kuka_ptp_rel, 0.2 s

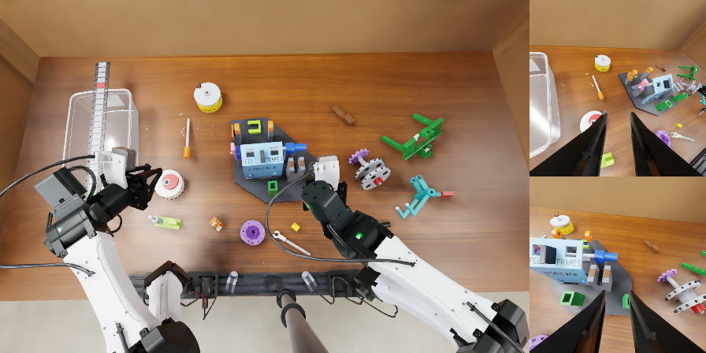R joints 44 57 36 -24 31 25, 260 -110 168, 79 8 -61, 11 -99 1, 31. L joints 39 58 52 -54 51 36, 254 281 238, 73 -42 -54, -34 -91 25, 32. Camera 29 18 894, 30 0 -95, -1 -100 -1

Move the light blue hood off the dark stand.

R: PTP_REL {A1 2.00, A2 10.43, A3 11.55, A4 -9.60, A5 -1.81, A6 4.71}
R: GRIP(30.3)
L: PTP_REL {A1 0.29, A2 3.56, A3 4.51, A4 -3.27, A5 -0.35, A6 2.88}
L: GRIP(32.3)
